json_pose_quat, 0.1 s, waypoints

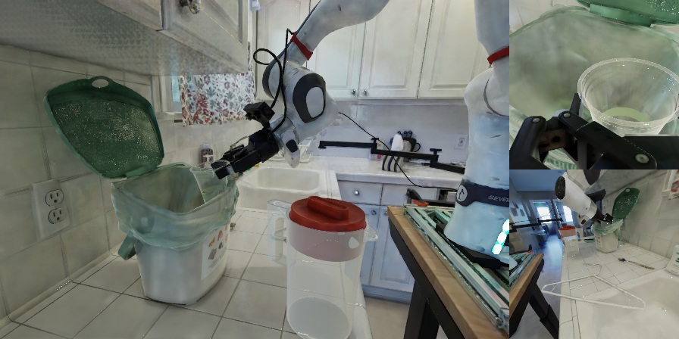R 620 77 230, 78 45 -44, 50 -87 -1, 89. Camera 390 622 370, 22 -95 -22, -97 -23 1
{"arm": {"position": [0.620, 0.077, 0.230], "rotation": [0.139, -0.822, -0.216, -0.508], "gripper": 0.089}}

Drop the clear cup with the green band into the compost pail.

{"arm": {"position": [0.588, 0.059, 0.235], "rotation": [0.142, -0.815, -0.224, -0.516]}}
